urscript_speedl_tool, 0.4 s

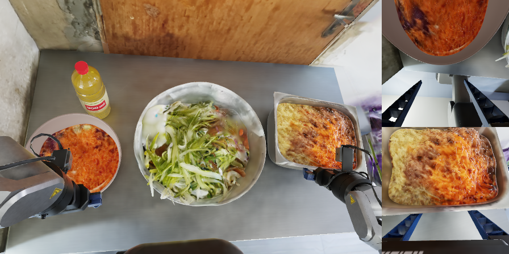R 584 791 173, 16 86 48, 99 -12 -11, 101. L -181 699 35, 2 99 -10, 98 0 19, 100. Camera 876, 15 92 36, 99 -16 0

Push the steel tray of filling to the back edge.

speedl(in_tool([0.049, -0.006, 0.029, -0.03, 0.02, 0.03]), a=5) # right
rq_move(0) # right
speedl(in_tool([0.000, 0.000, 0.000, 0.00, 0.00, 0.00]), a=5) # left
rq_move(0) # left
